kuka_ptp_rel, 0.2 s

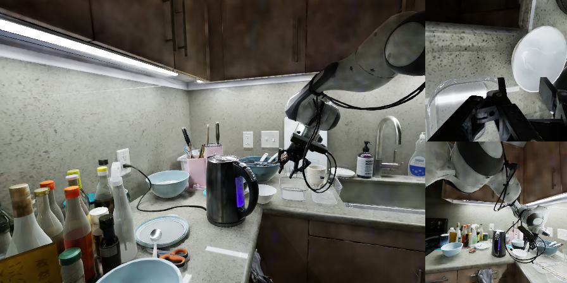R joints -24 35 -5 -87 34 127 3, 686 -286 141, 31 26 -91, 70 58 41, 44. Camera 173 464 419, 80 -58 -15, -59 -81 -4

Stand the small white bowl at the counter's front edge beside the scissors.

PTP_REL {A1 0.60, A2 2.28, A3 0.31, A4 0.88, A5 0.57, A6 1.60, A7 -0.09}
GRIP(43.5)
